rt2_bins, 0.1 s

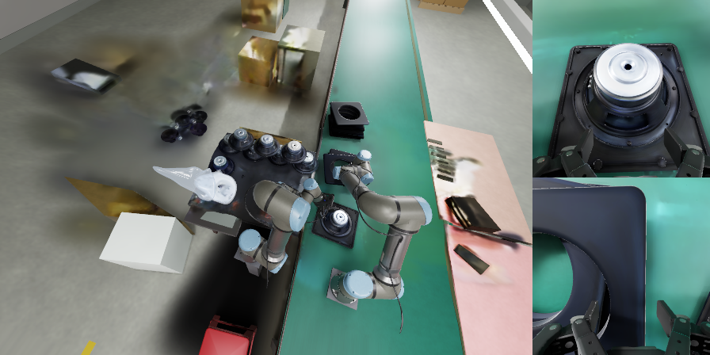R 677 -153 54, 1 5 -100, -97 -25 -2, 75. L 388 -85 58, 0 -54 -84, -100 3 -2, 87. Camera -263 91 1304, 51 19 -84, 37 -93 1

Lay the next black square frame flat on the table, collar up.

0 129 128 123 128 127 129 35 128 128 128 128 128 128 0
